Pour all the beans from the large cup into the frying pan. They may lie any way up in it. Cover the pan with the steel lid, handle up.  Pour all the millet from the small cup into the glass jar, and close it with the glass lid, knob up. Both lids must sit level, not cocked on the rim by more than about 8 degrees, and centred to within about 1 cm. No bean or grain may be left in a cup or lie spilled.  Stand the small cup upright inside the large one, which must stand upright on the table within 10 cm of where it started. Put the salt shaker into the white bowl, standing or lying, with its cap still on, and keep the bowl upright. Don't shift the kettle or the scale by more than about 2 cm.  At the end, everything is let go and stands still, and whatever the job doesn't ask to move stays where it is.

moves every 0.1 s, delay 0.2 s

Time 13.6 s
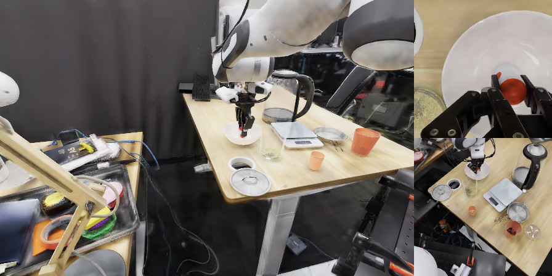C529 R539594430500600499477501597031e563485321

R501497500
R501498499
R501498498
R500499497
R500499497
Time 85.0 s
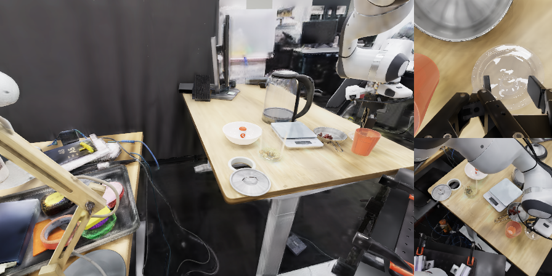C529 R662597430500600499553500585050e595467357

R499498498
R499498498
R499498498
R499498498
R499498498
R499498498
R499498498
R499498498
R499498498
R498499498
R498499499
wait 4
R500500499500500499460
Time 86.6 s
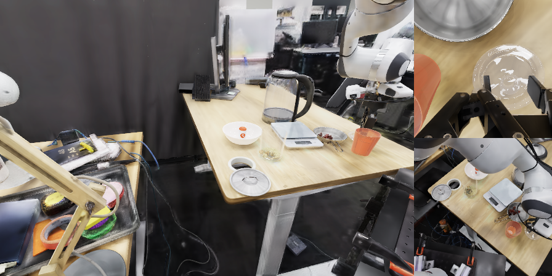C529 R662596430499600500554501584050e596466357

R500500499500500499460
R500500499500500499460
R500500500500500499463
R501500500500500500473
R501500500500500500473
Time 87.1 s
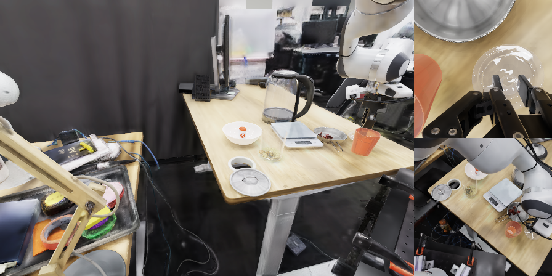C529 R662597430500600500554501584027e596466357

R501500500500500500473
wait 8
R503487499
R505475497500499500490
R504456497501496499490
R500442495500493500490
R483435495500490501490
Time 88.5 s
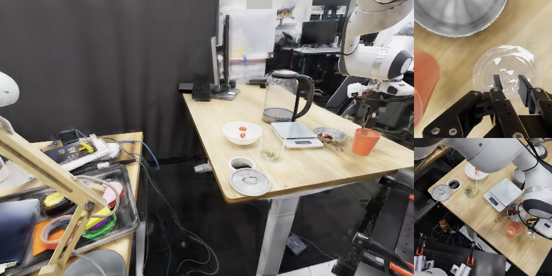C529 R664593430501600500554499584027e595465355

R468434495500489501490
R454451496501490501490
R447469496500491501490
R446483496499493500490
R462492496499496499490
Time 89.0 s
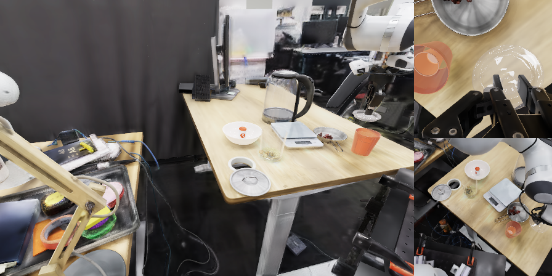C529 R658572431502600503544496590027e592454344

R464494498499496498490
R464495500500496498490
R459494502500496498490
R467494502500497498490
R464494503500497498490
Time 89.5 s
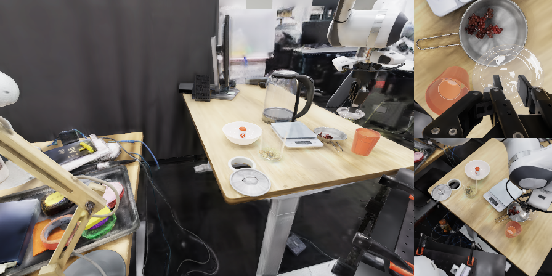C529 R642570430501600503537496593027e588452336

R462493503501496497490
R457493504501495497490
R465493505501496497490
R464493503502496497490
R463492503502496497490
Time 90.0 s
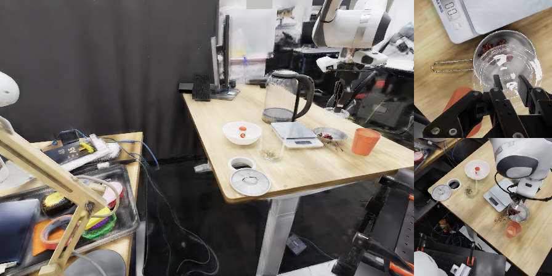C529 R626569430501600503530496595027e583452329

R458491501502496496490
R466492502502497496490
R464492499502496496490
R464492496503496496490
R461492492503495496490
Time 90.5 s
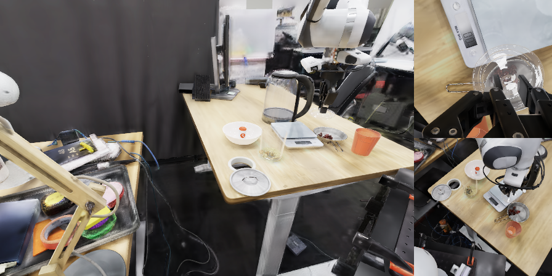C529 R611569427502600504524496597027e580452322

R469493494503497497490
R469494489503497496490
R469494486503496496490
R465494482503495496490
R472494486503496496490
